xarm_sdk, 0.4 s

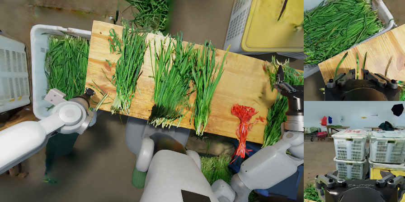R 541 -318 206, 92 28 -26, 29 -96 2, 101. L 185 450 67, 9 24 -97, 93 -36 0, 16. Camera 345 174 723, -18 -4 -98, 29 -96 -1
right.set_servo_cartesian([541.1, -317.6, 206.2, 176.6, -74.9, 20.3])
right.set_gripper_position(850)
left.set_servo_cartesian([184.9, 449.9, 67.0, 180.0, -14.8, 68.9])
left.set_gripper_position(133)

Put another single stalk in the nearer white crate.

left.set_servo_cartesian([182.1, 443.6, 66.0, 180.2, -14.4, 69.1])
left.set_gripper_position(138)
